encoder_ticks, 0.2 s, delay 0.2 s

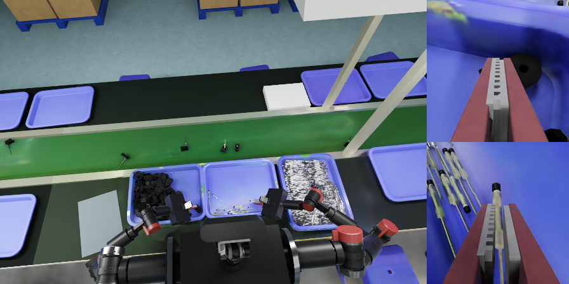R joints 124 -42 -141 -109 68 48 -21, 315 -182 44, 35 63 -69, 89 -45 4, 5. L joints -87 -61 143 -127 -21 56 19, 321 141 39, 26 -65 -71, -96 -26 -11, 0. Camera -99 41 1347, 52 -2 -85, -8 -100 -3
3454,1573,439,806,2826,2596,1807,5,1061,1352,3678,607,1807,2687,2261,0

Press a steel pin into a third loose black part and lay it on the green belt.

3460,1580,456,783,2828,2614,1829,0,1061,1352,3678,607,1807,2687,2261,0
